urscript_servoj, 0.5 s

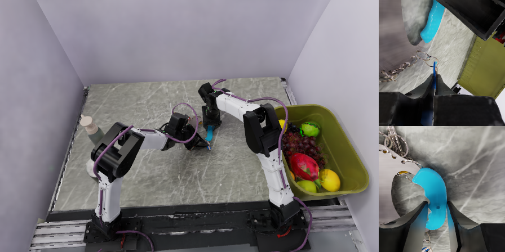R joints 25 134 107 -48 4 26, 433 -98 23, 26 4 -97, -1 -100 -4, 27. L joints -36 119 64 12 27 -68, 330 -66 46, 27 -76 -60, 21 -56 80, 4. Camera -141 19 881, 57 -2 -82, -6 -100 -2
servoj([0.4360, 2.3301, 1.8610, -0.8444, 0.0687, 0.4563]) # right
rq_move(173) # right
servoj([-0.6277, 2.0792, 1.1188, 0.2164, 0.4651, -1.1914]) # left
rq_move(243) # left

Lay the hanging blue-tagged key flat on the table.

servoj([0.4356, 2.3269, 1.8695, -0.8825, 0.0837, 0.4521]) # right
rq_move(126) # right
rq_move(255) # left
